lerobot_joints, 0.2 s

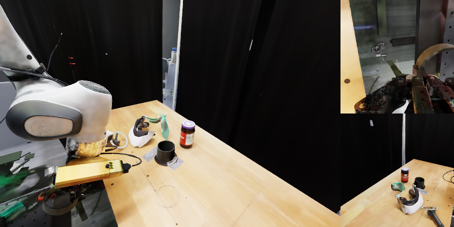R joints 17 -5 -9 -169 5 148 -88, 233 44 52, -31 1 -95, -95 -2 31, 3. Camera 320 -324 480, 48 75 -46, 85 -52 4
{"j1.pos": 17.0, "j2.pos": -5.3, "j3.pos": -9.2, "j4.pos": -169.5, "j5.pos": 4.9, "j6.pos": 148.3, "j7.pos": -87.8, "grip.pos": 4}

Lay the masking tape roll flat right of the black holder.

{"j1.pos": 15.6, "j2.pos": -8.5, "j3.pos": -9.4, "j4.pos": -169.8, "j5.pos": 1.9, "j6.pos": 144.6, "j7.pos": -85.6, "grip.pos": 0}
